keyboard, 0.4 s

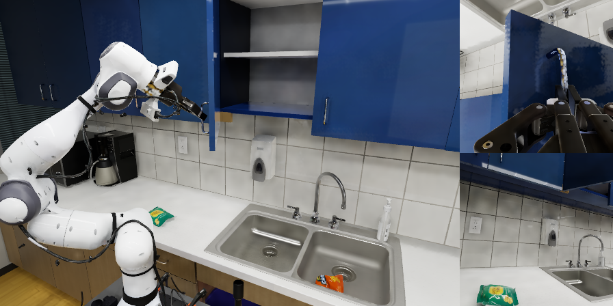R -94 161 958, 69 60 42, -51 -2 86, 8. Camera 837, 0 29 96, 100 0 0

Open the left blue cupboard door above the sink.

> a13 w1 x8
